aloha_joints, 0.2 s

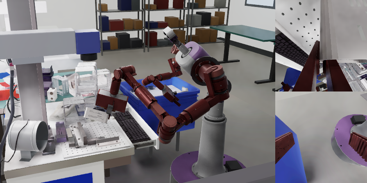R joints 151 -32 -121 -116 93 127 -124, 158 -411 -83, -73 2 -69, 7 100 -4, 92. L joints -27 61 -38 -92 -75 96 -132, 703 262 123, 19 -33 -92, 96 -15 25, 3. Base. Camera 680 1834 841, -8 -94 -34, -100 9 0
[-0.474, 1.062, -0.667, -1.599, -1.316, 1.670, -2.308, 0.03, 2.642, -0.566, -2.105, -2.027, 1.616, 2.215, -2.161, 1.00, 0.000, 0.000, 0.000]

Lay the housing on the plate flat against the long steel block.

[-0.398, 1.041, -0.752, -1.587, -1.382, 1.599, -2.402, 0.00, 2.642, -0.566, -2.105, -2.027, 1.616, 2.215, -2.161, 1.00, 0.000, 0.000, 0.000]
